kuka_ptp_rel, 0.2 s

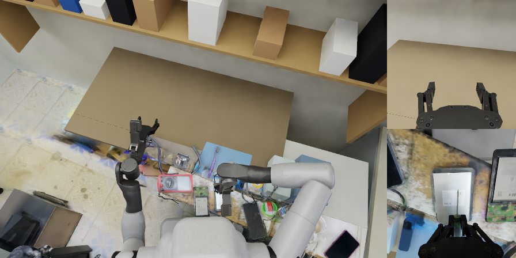R joints 98 36 -121 -116 -9 -12 63, 277 -121 52, -7 0 -100, -1 100 0, 12. L joints -11 8 -2 -117 -8 51 -10, 571 217 262, 96 -17 -24, -17 -99 0, 72. Camera 50 26 1245, 43 -1 -90, -3 -100 0

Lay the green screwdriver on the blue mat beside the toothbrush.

R: PTP_REL {A1 -0.42, A2 -1.63, A3 0.80, A4 6.17, A5 2.22, A6 -1.07, A7 0.05}
R: GRIP(0.0)
